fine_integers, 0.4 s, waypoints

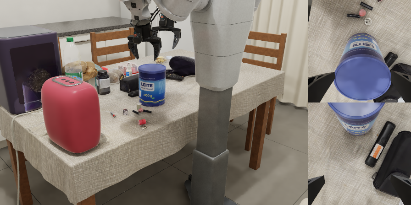R 413 -144 242, -11 23 -97, 91 42 0, 89. L 306 82 242, 11 -23 -97, 91 42 0, 89. Camera -684 958 577, 67 -63 -39, -68 -73 0
41261,-14379,24167,-15689,-24592,-1997,8925,30563,8208,24247,15678,24585,-2062,8883

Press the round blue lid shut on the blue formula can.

41268,-14387,24159,-15709,-24589,-1997,8952,30493,8406,24392,15645,24578,-2060,8944
